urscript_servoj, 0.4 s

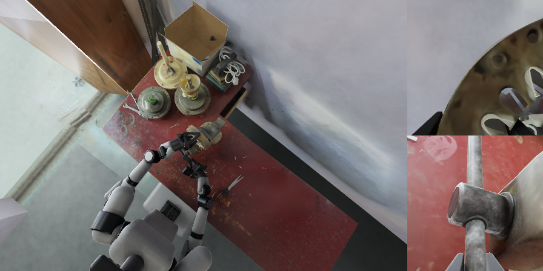R joints 32 21 -21 -126 -44 -5 -53, 338 76 68, 31 82 -49, 90 -10 42, 12. L joints 30 24 5 -139 -56 -21 -17, 458 109 271, 86 -51 4, -7 -19 -98, 35. Camera 367 10 1196, 11 8 -99, 59 -81 0
servoj([0.5629, 0.3648, -0.3737, -2.2055, -0.7671, -0.0900, -0.9228]) # right
rq_move(221) # right
servoj([0.5241, 0.4234, 0.0880, -2.4327, -0.9789, -0.3706, -0.2948]) # left
rq_move(157) # left

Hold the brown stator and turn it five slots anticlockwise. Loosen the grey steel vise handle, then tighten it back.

servoj([0.5513, 0.3822, -0.4298, -2.3038, -0.9009, 0.0650, -1.0073]) # right
rq_move(255) # right
servoj([0.5249, 0.4187, 0.0837, -2.4341, -0.9804, -0.3699, -0.2910]) # left
rq_move(255) # left
